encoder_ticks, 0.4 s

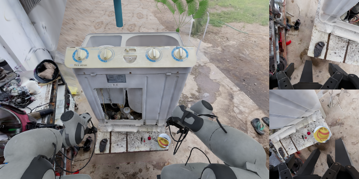R joints -2 -30 -20 -169 16 138 0, 317 -320 320, 10 32 -94, -51 -80 -33, 83. L joints 1 -20 -2 -171 -7 158 -5, 348 276 274, 13 -5 -99, 18 -98 7, 88. Camera -99 -43 1236, 67 -4 -74, -8 -100 -2
2026,1702,1826,130,2229,3616,2045,83,2062,1824,2026,104,1964,3846,1987,88

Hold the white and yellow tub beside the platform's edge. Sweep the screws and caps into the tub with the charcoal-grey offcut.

2078,1817,1764,149,2326,3649,1993,73,2039,1946,2015,98,1941,3968,1974,88
